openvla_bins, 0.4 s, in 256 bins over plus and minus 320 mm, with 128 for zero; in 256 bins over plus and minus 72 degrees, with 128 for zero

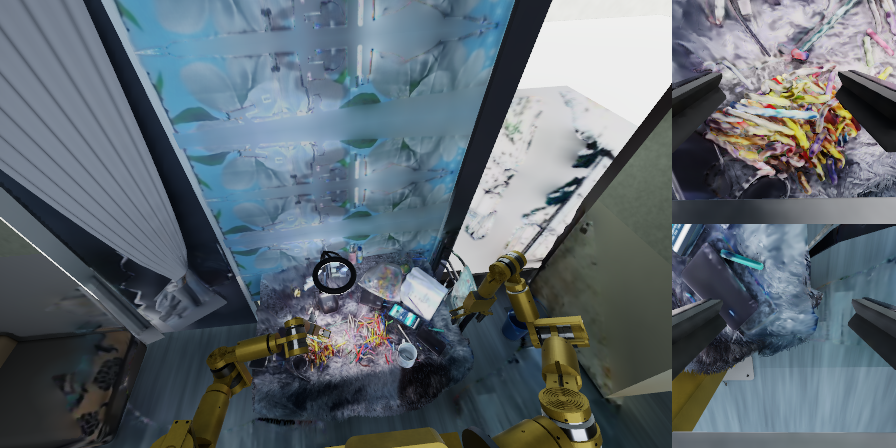R 534 406 1197, 3 68 73, 100 -8 4, 91. L -89 464 1267, 12 39 91, 94 25 -23, 85. Camera 1318, -3 -70 -71

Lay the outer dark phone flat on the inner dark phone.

128 128 128 128 128 128 255 55 148 120 100 113 120 235
